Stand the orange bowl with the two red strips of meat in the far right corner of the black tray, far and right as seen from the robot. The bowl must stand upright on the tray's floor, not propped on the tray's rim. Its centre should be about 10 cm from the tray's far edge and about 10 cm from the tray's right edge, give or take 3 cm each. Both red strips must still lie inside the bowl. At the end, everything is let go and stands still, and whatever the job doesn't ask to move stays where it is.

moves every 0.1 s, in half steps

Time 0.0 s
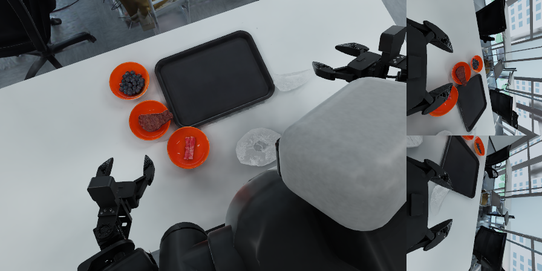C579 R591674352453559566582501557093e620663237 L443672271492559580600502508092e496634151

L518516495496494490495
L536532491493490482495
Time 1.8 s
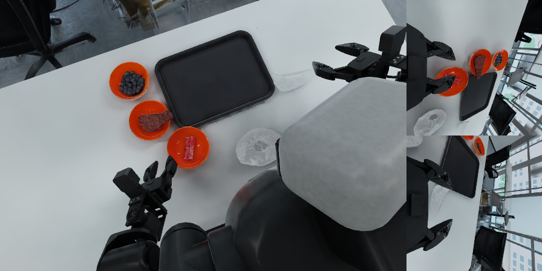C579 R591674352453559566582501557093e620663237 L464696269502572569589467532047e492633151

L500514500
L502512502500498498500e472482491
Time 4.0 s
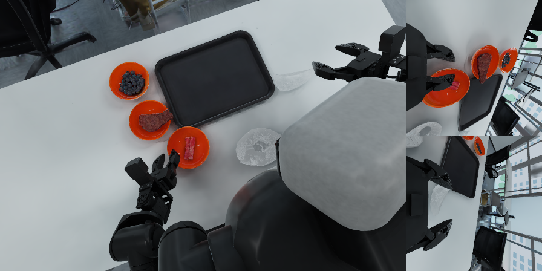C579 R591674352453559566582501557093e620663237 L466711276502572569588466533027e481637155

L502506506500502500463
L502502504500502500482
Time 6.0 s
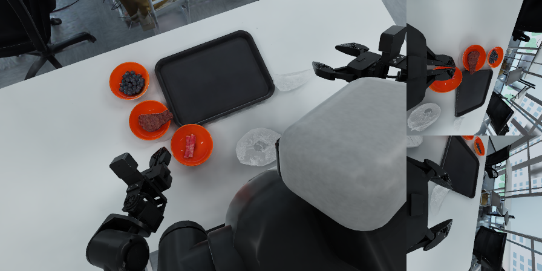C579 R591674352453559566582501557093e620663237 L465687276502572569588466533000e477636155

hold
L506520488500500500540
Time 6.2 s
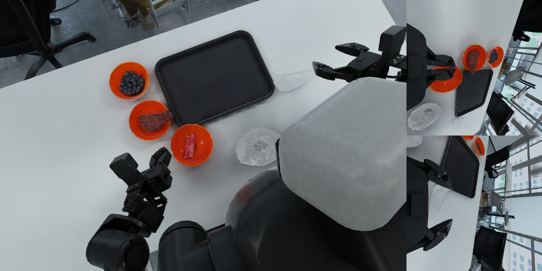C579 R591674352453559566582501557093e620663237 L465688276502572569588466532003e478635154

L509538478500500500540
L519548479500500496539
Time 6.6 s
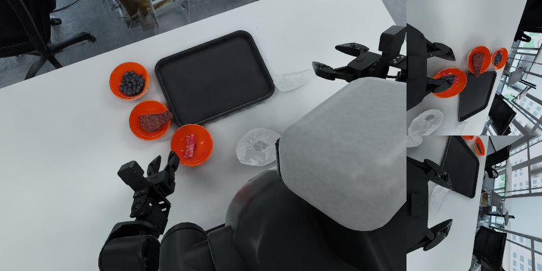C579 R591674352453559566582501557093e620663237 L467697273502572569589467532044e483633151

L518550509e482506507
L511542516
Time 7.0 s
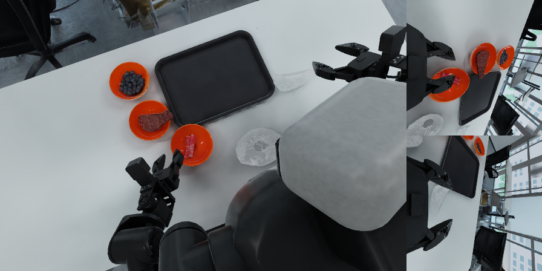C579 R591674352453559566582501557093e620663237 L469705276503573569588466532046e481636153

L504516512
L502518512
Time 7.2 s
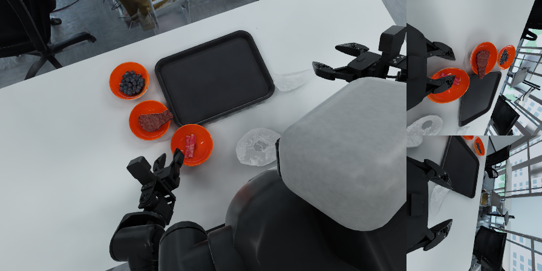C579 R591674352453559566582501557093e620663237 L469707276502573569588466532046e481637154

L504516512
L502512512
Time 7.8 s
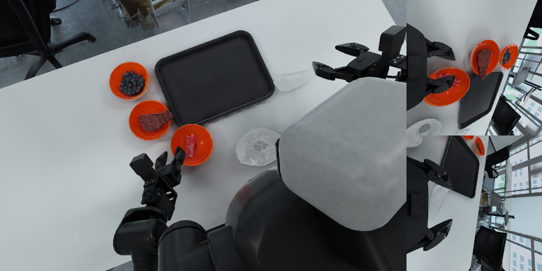C579 R591674352453559566582501557093e620663237 L469710279503573569588466532041e481639156

L500508508500500500460
L500506506500500500464
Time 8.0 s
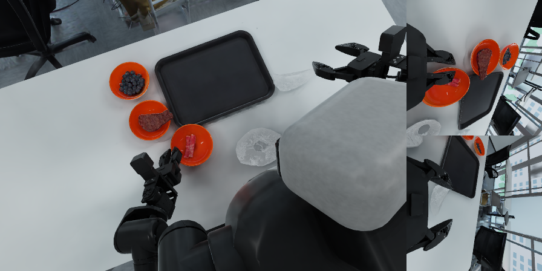C579 R591674352453559566582501557093e620663237 L470711279503573569588466532011e480640157

L500504504500498500483
hold
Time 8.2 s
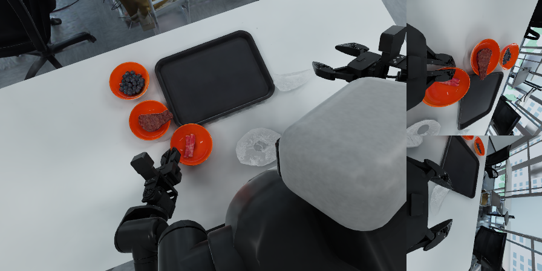C579 R591674352453559566582501557093e620663237 L470711280503573569588466533004e480640157

Le492496498
Le492496498
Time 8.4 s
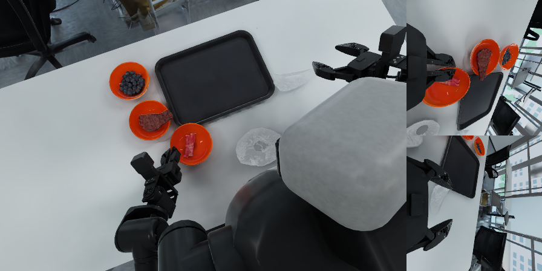C579 R591674352453559566582501557093e620663237 L470711280502572569588466533004e480640157

hold
hold
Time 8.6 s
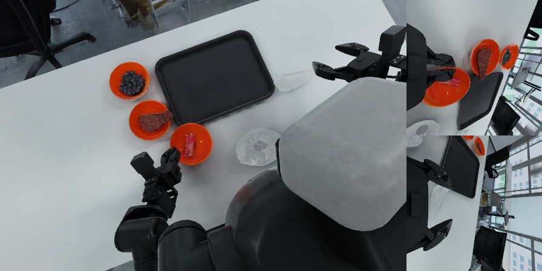C579 R591674352453559566582501557093e620663237 L470711280502572569588466533004e480640157

hold
L500482498
L500464498
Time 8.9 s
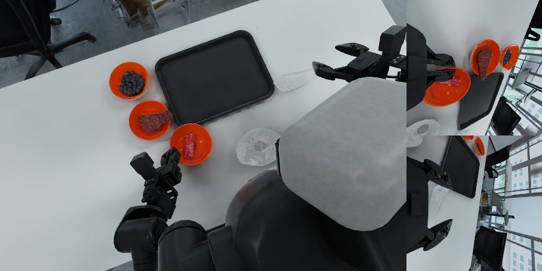C579 R591674352453559566582501557093e620663237 L470710279502573568588466534004e480640157

L504442512
L507430524
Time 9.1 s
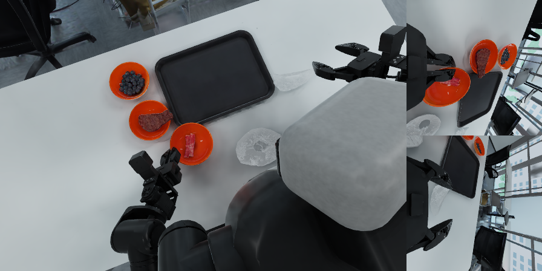C579 R591674352453559566582501557093e620663237 L471705279503574567588466534004e479640157

L513434542
L514446550506502502497
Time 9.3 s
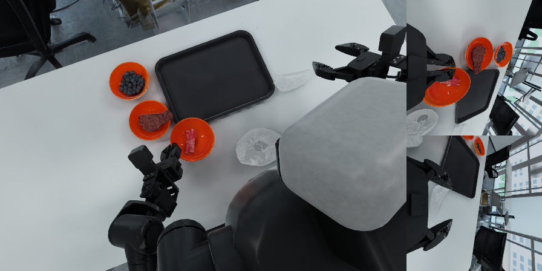C579 R591674352453559566582501557093e620663237 L472699283502574567588466534004e479643160

L513466536
L505482518
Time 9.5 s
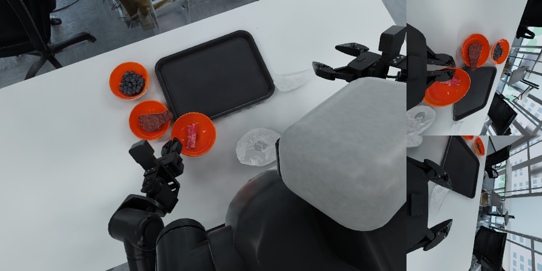C579 R591674352453559566582501557093e620663237 L472697286502573568588466533004e478645162

L502492506
L504492504
L502492504
L502492504
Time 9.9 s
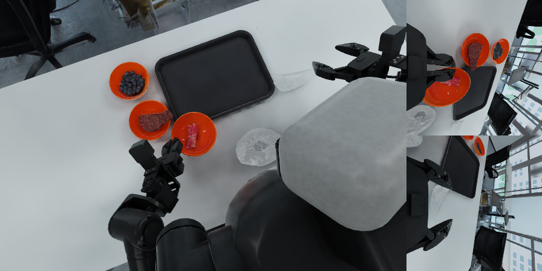C579 R591674352453559566582501557093e620663237 L473697286503573569588466533004e478646163

L502494504
L500496502
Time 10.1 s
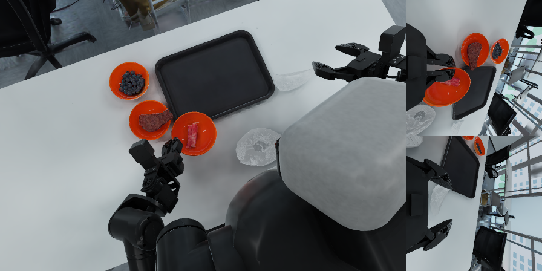C579 R591674352453559566582501557093e620663237 L473696286502572569588466533004e478646163

hold
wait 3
L511502522
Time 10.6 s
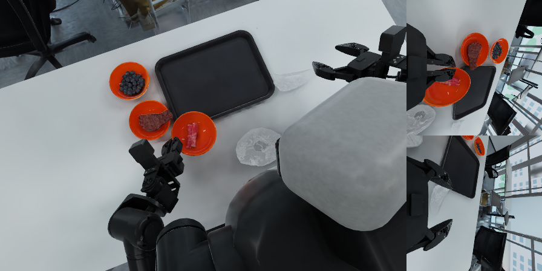C579 R591674352453559566582501557093e620663237 L473696287502572569588466533004e478646164

L523502545500498500497
L532504559500496498497
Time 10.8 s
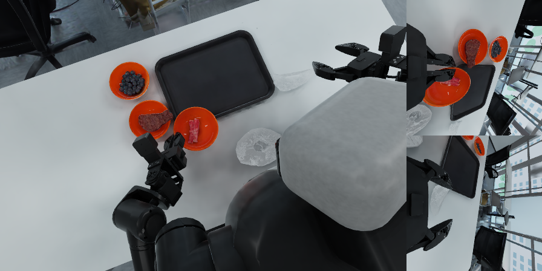C579 R591674352453559566582501557093e620663237 L475696292501573569588467534004e478651169

L536504565
L538504567500498498497
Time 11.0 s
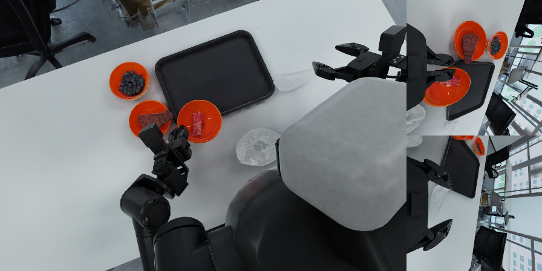C579 R591674352453559566582501557093e620663237 L478697298500573569587466535004e479656175

L536502567500496498497
L538502565e496530562
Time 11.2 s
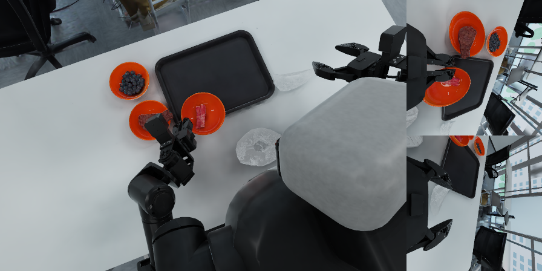C579 R591674352453559566582501557093e620663237 L481697305499573569587466537004e480660182

L538504565502498500497e490524560
L536506563500498500497
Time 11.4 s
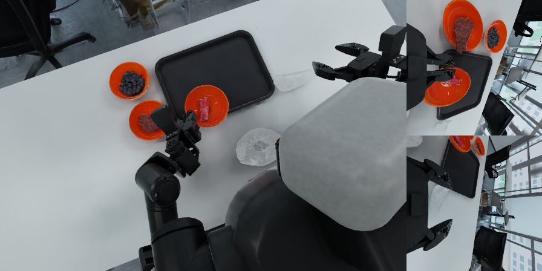C579 R591674352453559566582501557093e620663237 L485697311498572569586466538004e480662189

L538506563500496498497
L536502565
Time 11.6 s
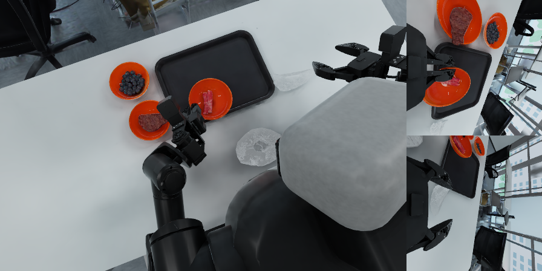C579 R591674352453559566582501557093e620663237 L488698317498572569586466539004e481665195

L536504563500496500497e490514564
L536504565e482510565
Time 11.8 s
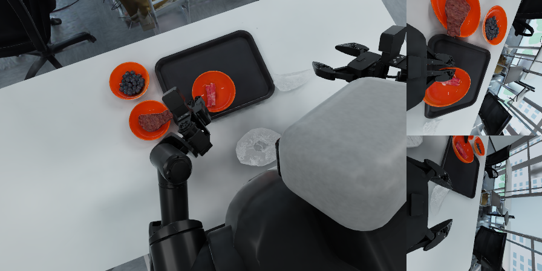C579 R591674352453559566582501557093e620663237 L491698324496572569585466541004e481666202

L538506563498500500497
L534506563500496500497
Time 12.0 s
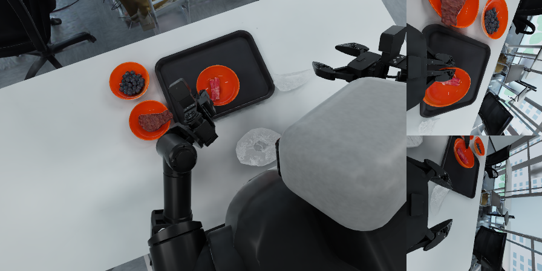C579 R591674352453559566582501557093e620663237 L494698330495572569584466541004e481667208

L534502565e500504566
L538504563498498500497e490500568
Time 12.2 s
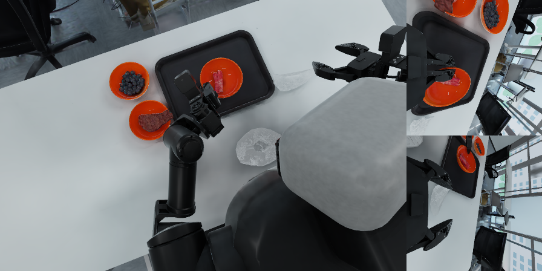C579 R591674352453559566582501557093e620663237 L498699337494572569584466543004e482668214

L534504563498498502497
L536504565500496500497
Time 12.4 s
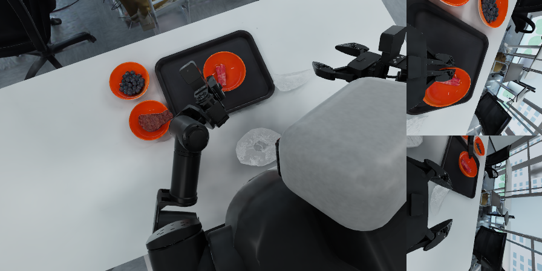C579 R591674352453559566582501557093e620663237 L501699343493572569583466544004e483667221

L536504563e504492564
L534504563500496500497e494488566
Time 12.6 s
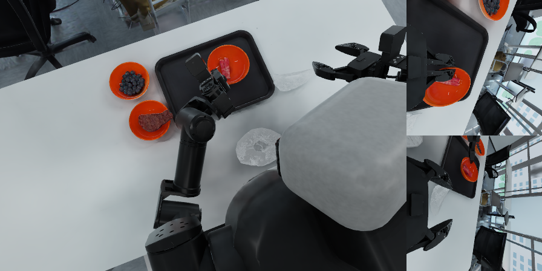C579 R591674352453559566582501557093e620663237 L504699350493572569582465545004e484667228

L530506563
L532512559500498502497
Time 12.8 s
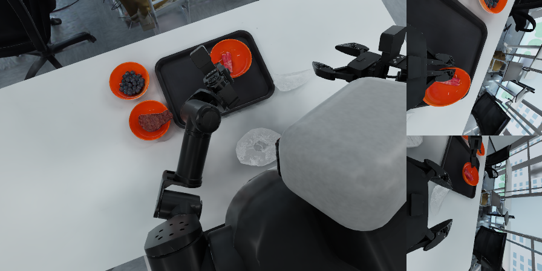C579 R591674352453559566582501557093e620663237 L507700356491572569582466546004e485665234

L530514553500496500497
L523512537e491484544
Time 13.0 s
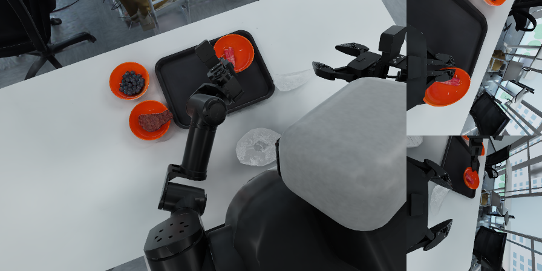C579 R591674352453559566582501557093e620663237 L510701361491572569581465548004e486664238

L517518525e473486533
L503526518
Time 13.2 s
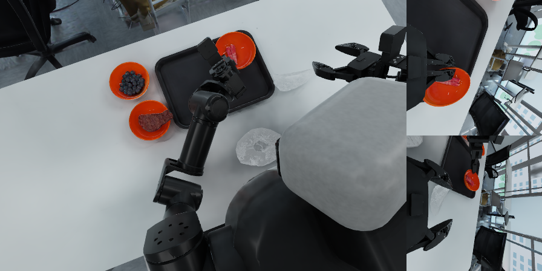C579 R591674352453559566582501557093e620663237 L511703363491572569581465548004e484663241

L508528512
L506520510
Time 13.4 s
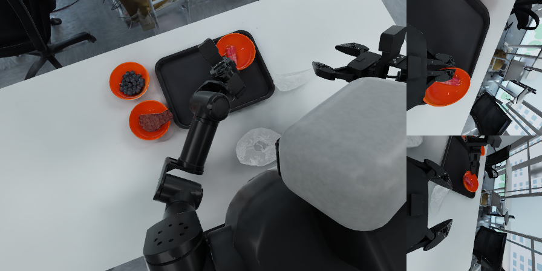C579 R591674352453559566582501557093e620663237 L512706364491572568581466548004e484663242

L506512510e475488519
L502512506e467488519
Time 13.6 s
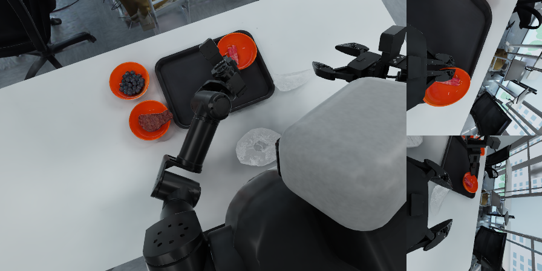C579 R591674352453559566582501557093e620663237 L513707365491572569580465548004e482662244

L494512502
L498514498
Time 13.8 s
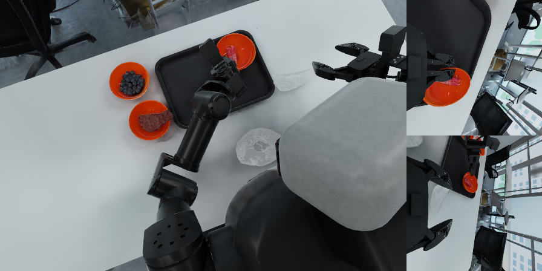C579 R591674352453559566582501557093e620663237 L512708365491572568581465547004e480661244

L500512500
L500514500e480490511
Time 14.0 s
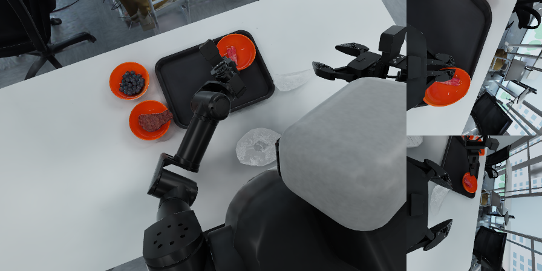C579 R591674352453559566582501557093e620663237 L513709365491572568581465548004e480661245

L500514500e474488513
L496508502
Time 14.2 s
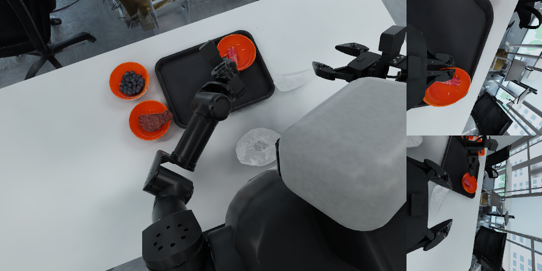C579 R591674352453559566582501557093e620663237 L513710365491572569581465547004e477660246

L496506500
L496506498
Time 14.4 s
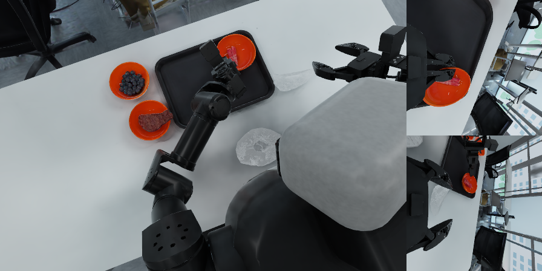C579 R591674352453559566582501557093e620663237 L513710366491572569581465547004e477660246

L496506498
L496506498
L496506498
L496506498
L498504498
L498504498
L498504498
L498504498
L498504498
L498504498
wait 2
L500502498498500500522
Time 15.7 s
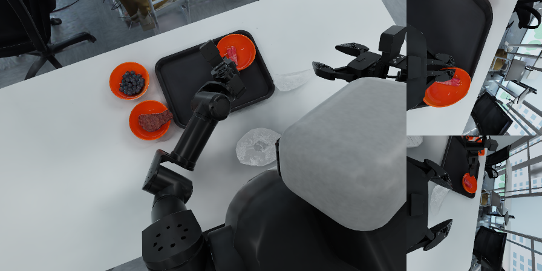C579 R591674352453559566582501557093e620663237 L512710365490572568581466548005e477660246

L500502498498500500522
L504496502502500500517
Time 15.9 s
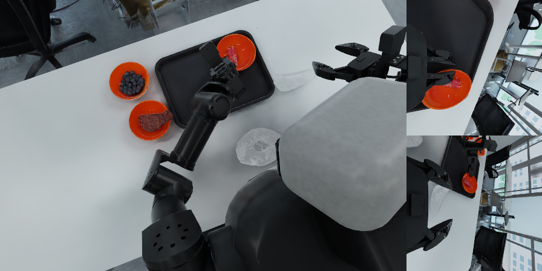C579 R591674352453559566582501557093e620663237 L512711365490573568581467548021e477660246

L504492504502500498507
L506494502
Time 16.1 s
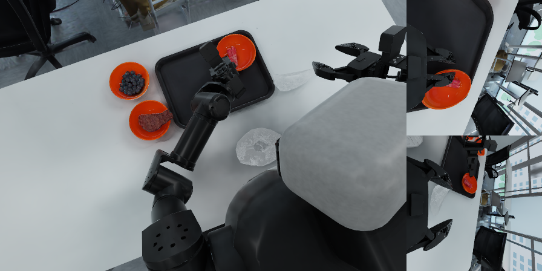C579 R591674352453559566582501557093e620663237 L512711365490573568581466548024e477660246

L504494502
L504496502
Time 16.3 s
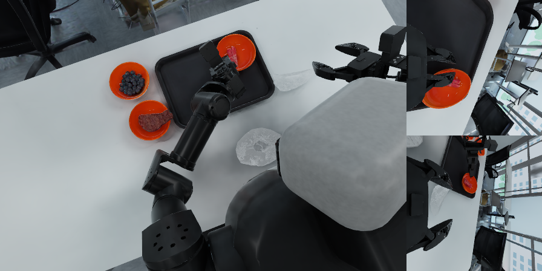C579 R591674352453559566582501557093e620663237 L512711365490573568581466548025e477660246

hold
L500478488
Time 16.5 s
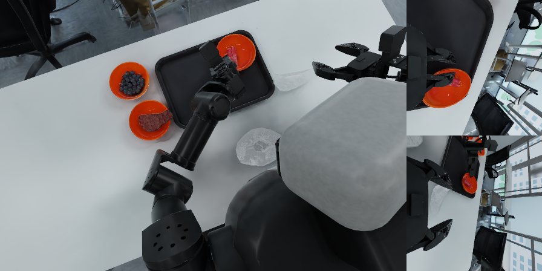C579 R591674352453559566582501557093e620663237 L513710365490573568581466548025e477660246

L499458474
L497442466
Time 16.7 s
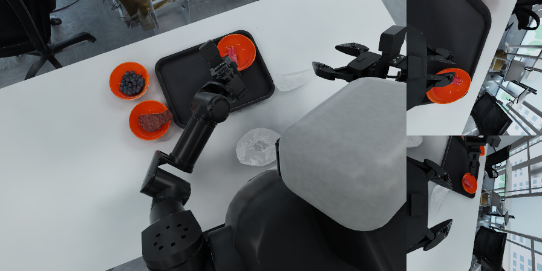C579 R591674352453559566582501557093e620663237 L512705362490573568581466548025e475660244

L497434464
L497426472502502500539e468492495
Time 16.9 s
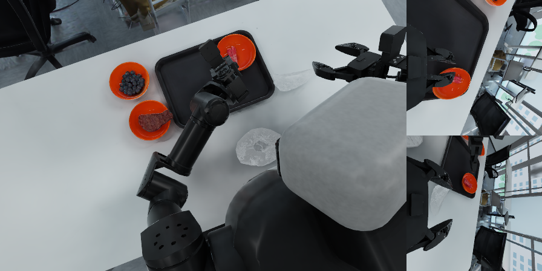C579 R591674352453559566582501557093e620663237 L512698358491573568581466548030e473660243

L497424478502500500539e472490505
L494424488502500502540
